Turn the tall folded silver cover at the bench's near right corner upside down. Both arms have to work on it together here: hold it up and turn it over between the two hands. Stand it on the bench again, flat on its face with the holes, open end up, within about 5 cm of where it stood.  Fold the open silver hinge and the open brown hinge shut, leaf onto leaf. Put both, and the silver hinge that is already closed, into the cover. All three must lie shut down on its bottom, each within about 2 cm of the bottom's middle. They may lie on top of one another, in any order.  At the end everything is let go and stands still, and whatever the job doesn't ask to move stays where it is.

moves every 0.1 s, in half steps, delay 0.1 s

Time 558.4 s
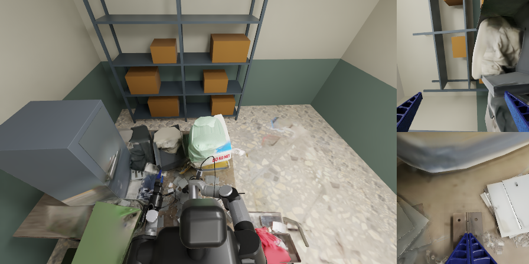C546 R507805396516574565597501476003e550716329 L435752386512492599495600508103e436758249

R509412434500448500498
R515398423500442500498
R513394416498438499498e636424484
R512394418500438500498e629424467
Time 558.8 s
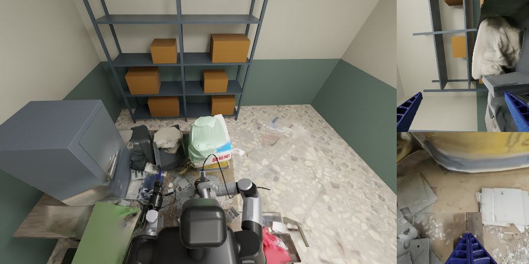C546 R511785383491574566599499515003e574702330 L435752386512492599495600508103e436758249

R514394420499442504498
R513410428497450501498
R510420444499458502498
R505446460499472502498
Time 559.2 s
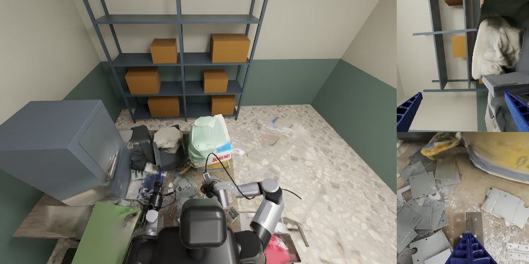C546 R514766369467575558586500550003e594687322 L435752386512492599495600508103e436758249

R506464475502482501498e533476469
R499484483500490500498e518494485
R500496494
hold
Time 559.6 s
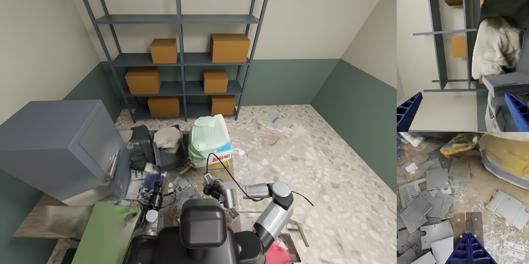C546 R515761366462574556582500557003e600682317 L435752386512492599495600508103e436758249

hold
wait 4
L522504503500506500500e499500504
L585514505496524499500e501502509
L667526498492548497500e504504518
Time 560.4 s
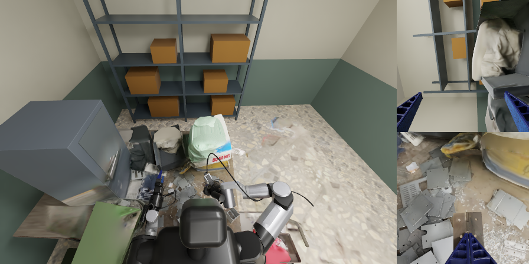C546 R515762365462574555582500557003e600682317 L442754386518493598496600508103e436759250

L726530480492566497500e507504523
L752532453492574497500e508504528
L746528423492576497500e510504528
L717524405492570497500e509504524
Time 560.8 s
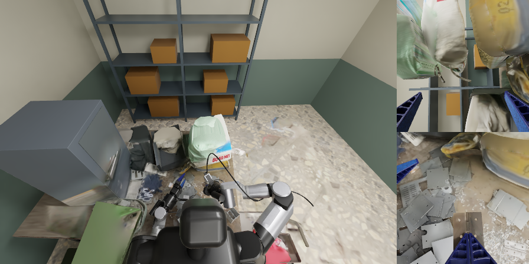C546 R515762365462574555582500557003e600682317 L490760377564498577499600503103e437759254

L665516409494556500500e508502520
L601508436497536501500e504502514
L540502475500514500500e502500507
L510500495
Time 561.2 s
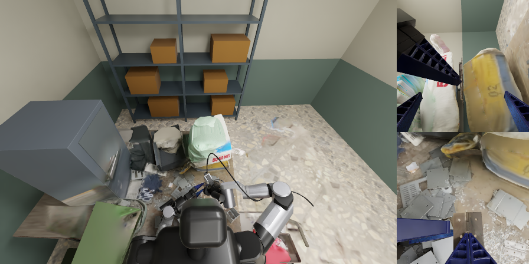C546 R515762365462574555582500557003e600682317 L513763364582500557500600500103e438760257

hold
hold
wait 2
L502498501500500500460
L502498501500500500460
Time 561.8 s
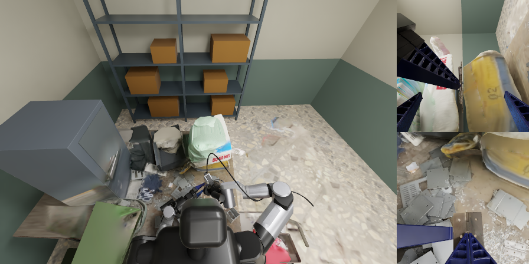C546 R515762365462574555582500557003e600682317 L513763363582500557500600500090e438760257

L499498502500500500460
L499500502500500500460
L500500500500500500460
L500500500500500500460
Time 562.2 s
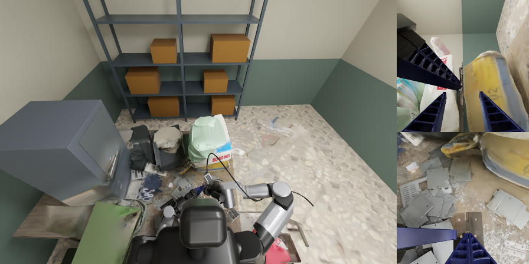C546 R515762365462574555582500557003e600682317 L513762364582500557500600500027e438760258

L500502500500500500473
R497496503 L501504498500500500490
hold
hold
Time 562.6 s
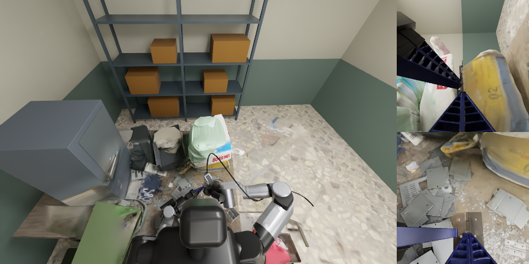C546 R515762365462574555582500557003e600682317 L513763364582500557500600500001e438760258

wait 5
R500498500500500500514
R500498500500500500509
R502490501497510501505
R504484499493518502500
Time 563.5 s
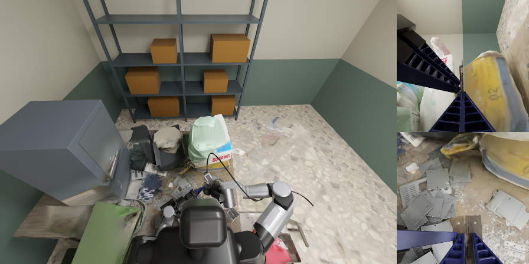C546 R515761366464574556584501554012e598682318 L513762363582500557500600500001e439760257

R503482503487538502500
R504488508482558503500
R500492506482566503540
R503496505480572504540
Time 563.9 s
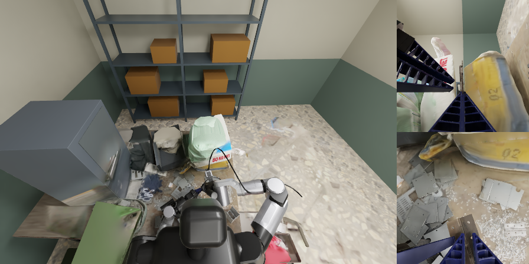C546 R516759367484581557598507518024e589682324 L513762363582500557500600500001e439760257

R501498504478574503540e425524543
R501498504478576503528e427528535
R500504500477576505516
R502504501477576505505
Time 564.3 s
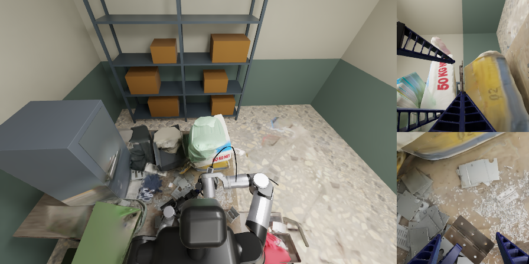C546 R517759367510589544592509462071e575685332 L513762364582500557500600500001e439760257

R502502501478572503500
R503502499480568504500
R503504499485550501500
R502506501489532501500e476484503
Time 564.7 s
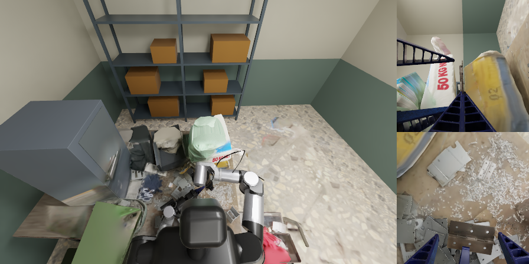C546 R517760367524594524565503424071e565686335 L513762364582500557500600500001e439760257

R501516498493520502500e485482501
R504522501498514499500
R503518497496506499474
R501508496498500499474
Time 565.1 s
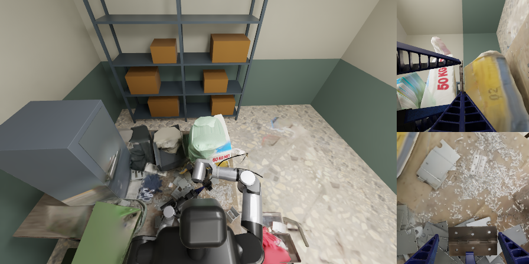C546 R517762367525595518557501418066e562685335 L513762364582500557500600500001e439760257

R501502498500500500484
R500502500500500500488 L503500497
R500502500500500500489 L503500497
R500502500500500500488 L503500497
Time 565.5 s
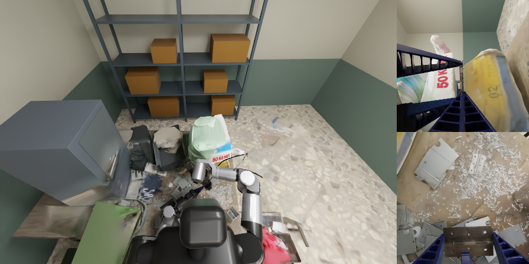C546 R517763366525595518557500418057e562685335 L513763364582500558500600500001e439760257

L503500497
L503500497
L503500497
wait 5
L503500497500502500538
L503500497500502500538
L499498502500500500528
L497500503500500500508
L497500503
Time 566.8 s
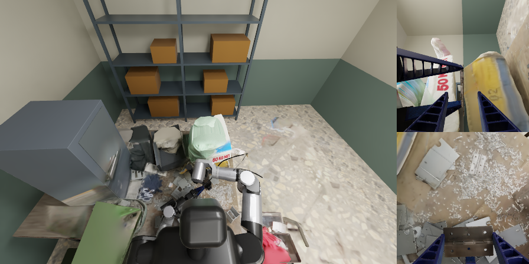C546 R517763367525595518557501418057e562685335 L514762363583500556500600500039e438760258

hold
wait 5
R511500506499500502508
R521498513
R517494512487502519500
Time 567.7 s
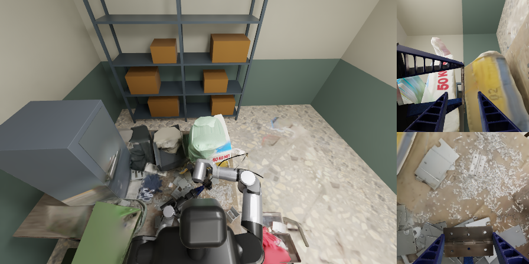C546 R519763368525595518557500418057e565686334 L513763364583500556500600500039e438760258

R504490506475500536500
R504486506467504548500
R497484501460504556500
R497484503462504557500
